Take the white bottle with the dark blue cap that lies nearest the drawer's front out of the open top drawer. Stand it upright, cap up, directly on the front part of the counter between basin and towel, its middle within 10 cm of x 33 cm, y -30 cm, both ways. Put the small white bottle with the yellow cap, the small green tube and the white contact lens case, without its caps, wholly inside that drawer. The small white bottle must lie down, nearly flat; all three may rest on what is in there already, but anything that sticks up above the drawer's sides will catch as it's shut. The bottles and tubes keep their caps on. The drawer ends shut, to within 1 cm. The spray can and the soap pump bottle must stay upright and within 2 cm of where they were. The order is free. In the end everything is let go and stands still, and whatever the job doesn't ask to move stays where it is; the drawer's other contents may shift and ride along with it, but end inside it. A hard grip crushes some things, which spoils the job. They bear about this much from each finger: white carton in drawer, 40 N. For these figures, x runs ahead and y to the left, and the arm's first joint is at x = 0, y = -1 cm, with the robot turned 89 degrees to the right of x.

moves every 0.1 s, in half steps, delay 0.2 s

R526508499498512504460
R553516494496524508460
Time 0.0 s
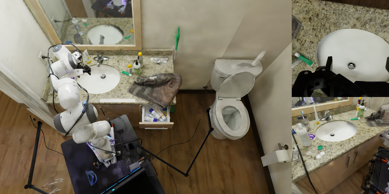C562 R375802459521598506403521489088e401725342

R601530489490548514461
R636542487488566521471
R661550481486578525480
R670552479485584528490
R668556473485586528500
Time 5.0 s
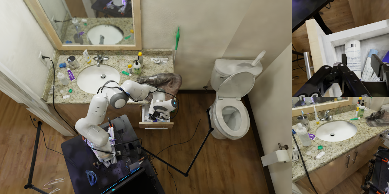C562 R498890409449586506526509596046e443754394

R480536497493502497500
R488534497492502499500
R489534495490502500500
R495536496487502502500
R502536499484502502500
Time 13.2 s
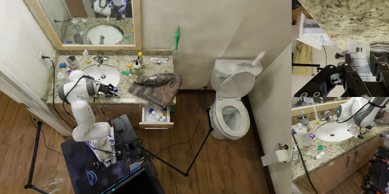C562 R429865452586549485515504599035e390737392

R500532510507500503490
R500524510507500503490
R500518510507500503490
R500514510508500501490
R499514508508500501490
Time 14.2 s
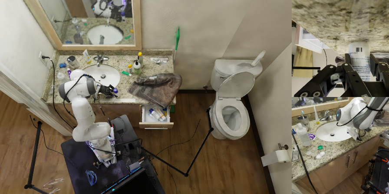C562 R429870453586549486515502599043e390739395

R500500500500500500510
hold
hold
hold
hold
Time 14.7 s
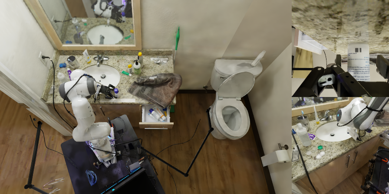C562 R429870454586550486516501599063e390739395

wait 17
R477484502
R452470505
R429452514492494503500
R414438520486490505500
R425430526468476511500
R443426531453466514500
R467426536437452518500
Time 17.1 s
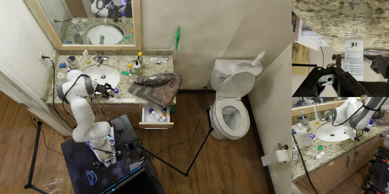C562 R421865456587548489510506599063e387739393

R484426539424442520500
R494428543416434521500
R502432550413428523500
R511442561412424521484
R522448568414420520484
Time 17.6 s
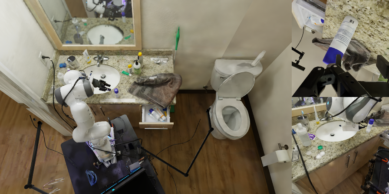C562 R415852464585553496471552581063e389734385

R531454578416416516487
R539460582416414513500
R546464588418412512500
R554468592419410511500
R556472595420408508500
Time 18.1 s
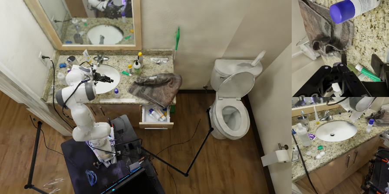C562 R420844477578562505438577517046e393731381

R559476596423408506500
R556480595425406505500
R554488596425404502500
R553498595428404500500
R550506594430404498500
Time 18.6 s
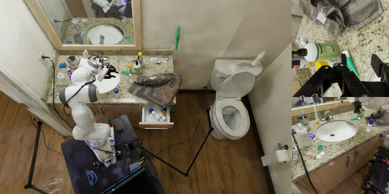C562 R430840490571569513445566449046e397731381

R545516591434408498500
R543520587438412500500
R535522580446420500500
R532522576452426502500
R526518567460434502500
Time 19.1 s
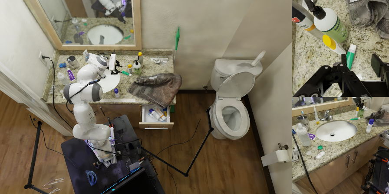C562 R440841504562575521498528404046e402734386

R520516562465442503500
R514514554472452503500
R511512549479460505500
R506510543485472506500
R504508536490478507500
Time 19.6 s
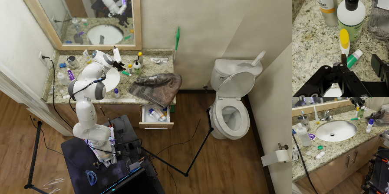C562 R445843511557579523534503406046e405737391

R501506532496488508500
R497504527500494507500
R496502522503498508500
R495502521503500508500
R496502518504500509500
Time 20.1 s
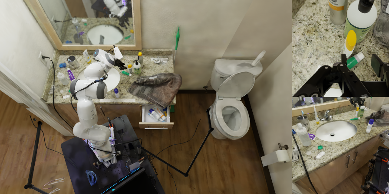C562 R446844513555580522542497409046e407738393

R497502517504500509500
R499502516505500507500
R501502512
R499502506
R497502502
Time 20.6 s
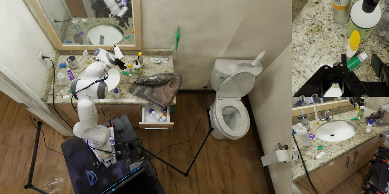C562 R446844515552582524542499409046e407739394

hold
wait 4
R514518502
R525538507
R535554512
R545564515
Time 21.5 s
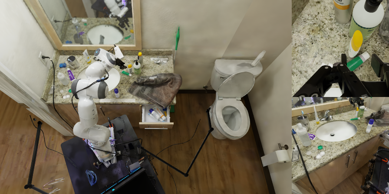C562 R446846516551582524542500409046e408740395

R544560520
R540550521
R535542522
R532536521
R531532519504502495500
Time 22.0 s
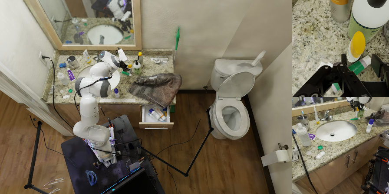C562 R452857517550583523542500409046e411744401

R528530519504502495500
R522520516504502495500
R517510513504500495500
R511502509504500495500
R510496507504500495500
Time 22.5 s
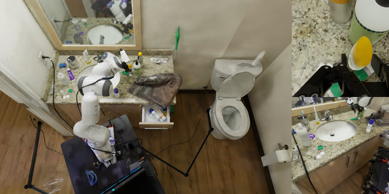C562 R455862519550584523542500409046e413748404

R509496506504500495500
R510496503503500493500
R507500503
R504500502
R501502502502500499460
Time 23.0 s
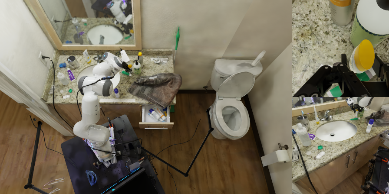C562 R456862520551583523542500409046e413748405

R498500501500500500460
R498500501500500500460
R497498500500500500467
R497500500500500500477
R497500500500500500478
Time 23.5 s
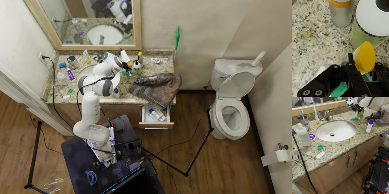C562 R457862520552582524542500409024e413748405

R499500498500500500478
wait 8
R499476498
R499452498
R497426490501506502490
R492404479502510503490
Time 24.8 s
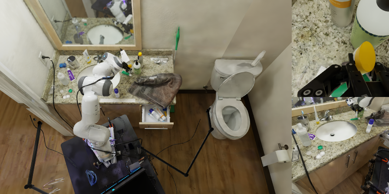C562 R457861521552582524542500409023e412747404

R488384442509528509490
R481374408512544513490
R490390372520566518490
R498410349528582522490
R510438335534596523490
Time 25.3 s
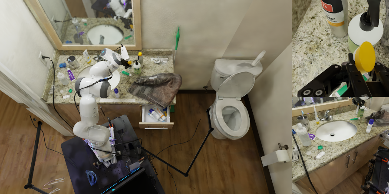C562 R457845518553582524528510405023e411741397

R521458327537604525490
R529472324540610525490
R532478325542612524490
R533484326541612522490
R533486329541612520490
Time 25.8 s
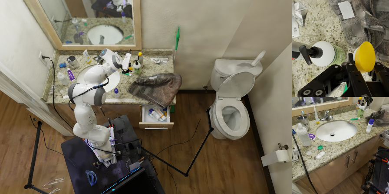C562 R462835494552584513467534412023e407731380

R537492331542614517490
R538498333540614515490
R539506334539616514490
R541510338538616512490
R543516341539616509490
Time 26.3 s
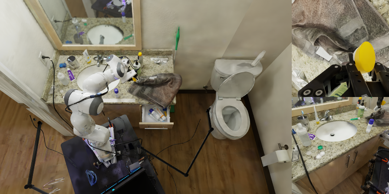C562 R474835465548588501415547477023e406726365

R545522343537616508490
R547530349535616504490
R547536353535616504490
R551546362536616502490
R554554370534616500490
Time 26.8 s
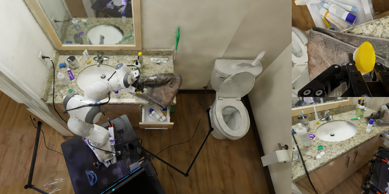C562 R486840439541590489425541552023e407725356

R555562382532610497490
R556570393529606496490
R554576407524596495490
R552582418522588496490
R549596435518574497490
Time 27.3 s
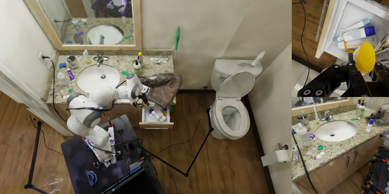C562 R498851416533592482481526595023e411726356

R546608445513562498490
R534612466507540500490
R526610481503522500490
R521588495498510501490
R519568499
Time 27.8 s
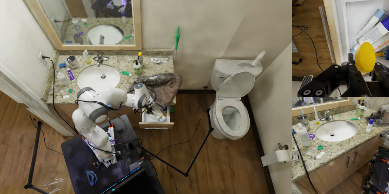C562 R505867407528594480516516597023e419728364

R517538500
R516518498
R513504498
R509498496
R508498494
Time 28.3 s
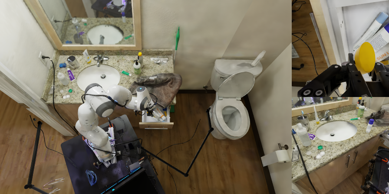C562 R506878407527594479520516597023e425732373

R507498493
R505498494
R504500495
hold
hold
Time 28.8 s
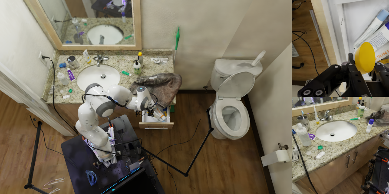C562 R508877406527594478519517597023e426733373

hold
hold
hold
hold
hold
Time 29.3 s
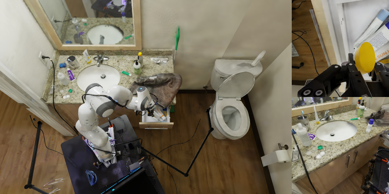C562 R508878406527594478519517597023e426733373

hold
hold
hold
hold
R499520498
R500544497
